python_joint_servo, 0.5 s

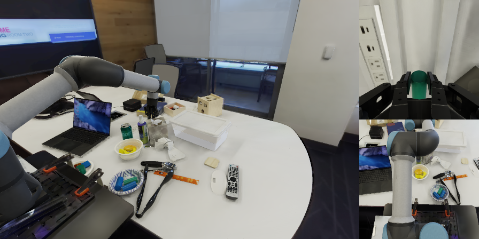R joints -180 -19 42 -100 -89 5, 800 136 69, -24 2 -97, -9 -100 0, 27. Camera -52 -639 641, 75 48 -45, 52 -85 -4
arm.servo_j([-3.145, -0.331, 0.741, -1.737, -1.551, 0.083])
arm.gripper.move(0.027)

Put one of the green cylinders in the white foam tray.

arm.servo_j([-3.144, -0.318, 0.740, -1.750, -1.553, 0.081])
arm.gripper.move(0.000)
